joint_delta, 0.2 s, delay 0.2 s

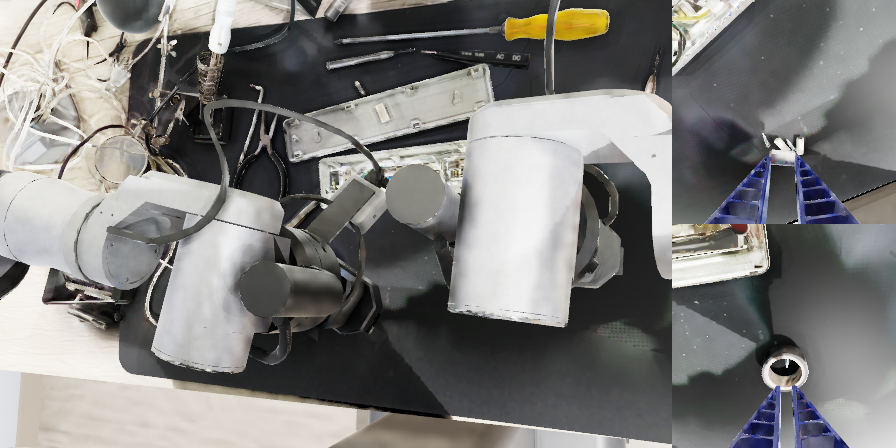R joints -59 -60 82 -127 -58 73 -2, 207 -172 51, 0 0 -100, -5 -100 0, 11. L joints -59 31 -80 -120 53 91 19, 175 35 51, 0 -1 -100, -52 -86 1, 22. Camera 179 -209 696, 10 38 -92, 3 -92 -38

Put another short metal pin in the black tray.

R500500500500500500500499 L538617509414488481471493
